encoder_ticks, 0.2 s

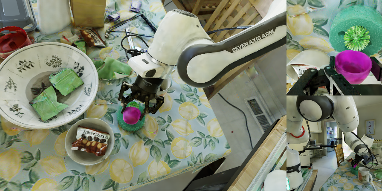R joints -53 57 62 -123 -27 143 -102, 516 197 75, -16 53 -83, -85 -51 -16, 57. Camera 379 432 720, 22 -43 -88, -69 -70 17
1440,2691,2750,644,1738,3680,889,57

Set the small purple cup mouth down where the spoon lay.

1449,2738,2756,681,1776,3606,878,17
